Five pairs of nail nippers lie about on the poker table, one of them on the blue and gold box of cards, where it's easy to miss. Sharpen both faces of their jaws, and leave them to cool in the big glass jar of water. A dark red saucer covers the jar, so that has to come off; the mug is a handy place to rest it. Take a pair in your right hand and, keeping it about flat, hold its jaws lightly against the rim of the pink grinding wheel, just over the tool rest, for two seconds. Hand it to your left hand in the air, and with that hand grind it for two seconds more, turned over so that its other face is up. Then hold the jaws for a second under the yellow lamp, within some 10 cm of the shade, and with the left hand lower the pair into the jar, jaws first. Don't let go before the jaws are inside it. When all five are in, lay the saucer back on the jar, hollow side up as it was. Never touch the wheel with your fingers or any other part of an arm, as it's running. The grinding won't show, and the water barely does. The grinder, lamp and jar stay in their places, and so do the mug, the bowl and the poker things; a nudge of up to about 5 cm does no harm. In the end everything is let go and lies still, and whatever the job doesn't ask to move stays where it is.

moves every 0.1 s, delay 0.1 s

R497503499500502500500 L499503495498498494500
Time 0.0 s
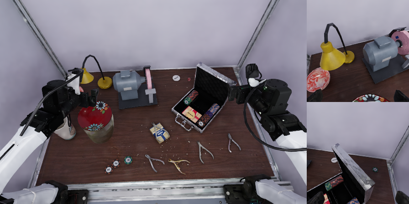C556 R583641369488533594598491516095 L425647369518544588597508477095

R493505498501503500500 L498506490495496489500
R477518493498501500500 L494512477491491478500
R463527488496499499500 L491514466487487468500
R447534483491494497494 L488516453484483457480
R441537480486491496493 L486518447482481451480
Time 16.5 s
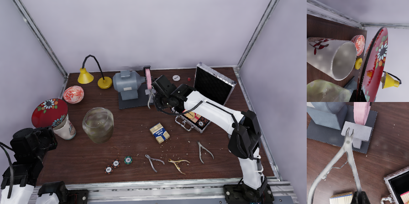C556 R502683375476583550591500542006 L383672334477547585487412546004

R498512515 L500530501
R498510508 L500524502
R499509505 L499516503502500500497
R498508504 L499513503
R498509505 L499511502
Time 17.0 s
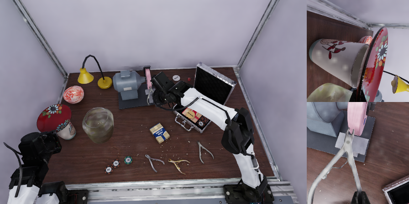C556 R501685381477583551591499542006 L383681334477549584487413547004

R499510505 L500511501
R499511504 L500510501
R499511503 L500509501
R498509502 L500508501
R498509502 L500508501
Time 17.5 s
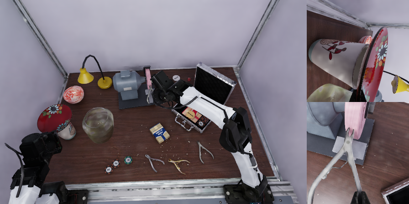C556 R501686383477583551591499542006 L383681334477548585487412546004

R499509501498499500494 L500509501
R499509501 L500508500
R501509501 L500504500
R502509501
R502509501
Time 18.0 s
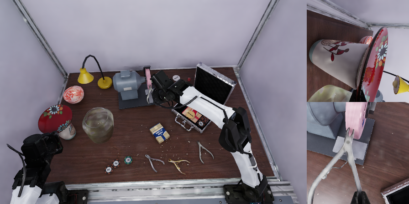C556 R501686383477583551591499542006 L383683334477547585487412546004

R502509501
R502509501
R502509501
R503507501
R502505502
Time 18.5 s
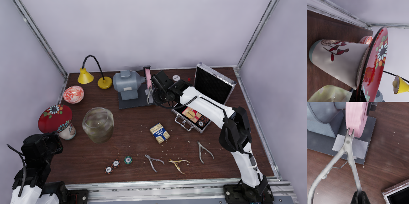C556 R501687383477584550590499543006 L383683334477547585487412545004

R502501502
R501500502
R501499502
R501499502
R501499502
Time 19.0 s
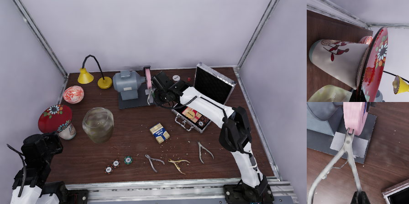C556 R502688383477584549590500543006 L383683334477547585487412545004

R501499502
R501498502
R500499502
R500499502
R500499502
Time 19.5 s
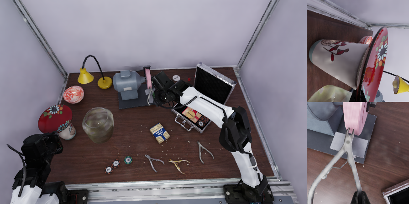C556 R502688383477584549590500543006 L383683334477547585487412545004

R500498502
R501499502
R500499502
R500498502
R500499502
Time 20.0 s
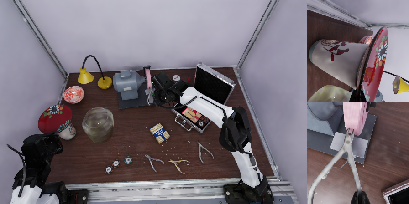C556 R502688383477584549590500543006 L383683334477547585487412545004

R500499502
R500499502
R500498502
hold
hold
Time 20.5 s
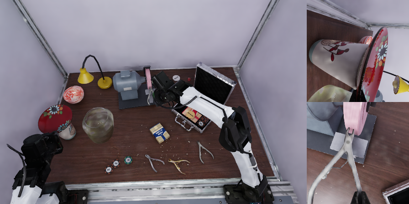C556 R502688383477584549590500543006 L383683334477547585487412545004

L500501500499500500529
L500501500499500500529
L500501500499500500524
hold
hold
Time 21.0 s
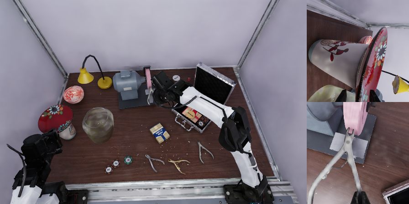C556 R502688383477584549590500543006 L383683335477547585487412545031

hold
hold
hold
hold
L500503497497499500500
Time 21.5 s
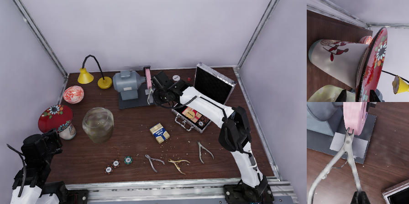C556 R502688383477584549590500543006 L383683335477547585487412545031

L500504495496499500500
L500501487496498500500
L499498479496496500500
L502484475499494500500
L504473474501491500500
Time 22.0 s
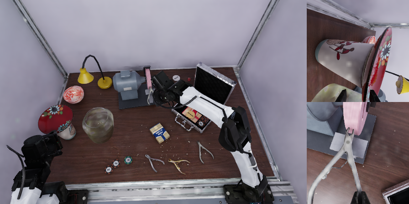C556 R502688383477584549590500543006 L384683332477549584487413548031

L522468491503493499500
R499498501501501501494 L537467506504494498500
R495495501502502506494 L555472522505504497500
R492492501502503511494 L563475532506511496500
R490485495502506524494 L563472536511516494500
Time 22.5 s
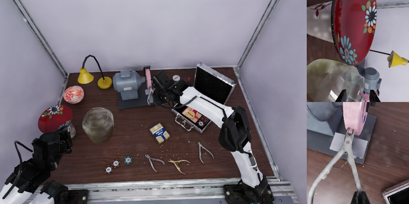C556 R502689383477584549590500543006 L404673333488548587493412547031

R488477488502509535494 L568463539516522491500
R487467479502512549494 L575459539518526490500
R485456473501513558494 L582458538518530490500
R479449464501511563494 L586458536518532490500
R471446458501508565494 L587457534518533490500
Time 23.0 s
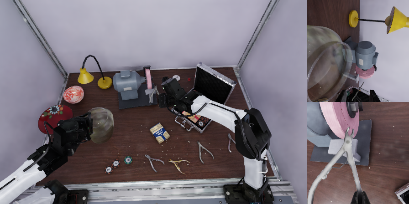C556 R505687380460570559592532524006 L428668348514540591500409540031

R465448456500506566494 L587455531518534490500
R462453453500504565494 L587454528518534490500
R460457453500503564494 L586453524517533490500
R462458454500503562494 L584457521516531491500
R465461459500503556494 L574463512512521493500
